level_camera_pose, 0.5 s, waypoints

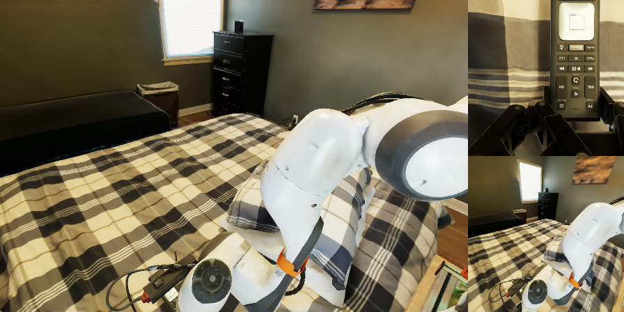R -97 710 307, -24 94 25, 71 -1 71, 50. Camera 768, 3 52 85, 100 -5 0
R476677327476594525571499571050

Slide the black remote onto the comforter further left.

R474679327475594524570500572009
